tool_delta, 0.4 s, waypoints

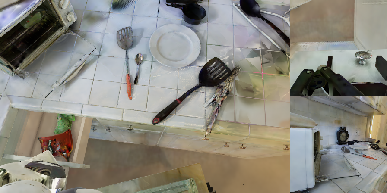R -373 868 5, -6 99 9, -99 -7 11, 74. Camera 755, 0 94 34, 100 0 0

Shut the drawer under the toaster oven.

R424512524507474500501
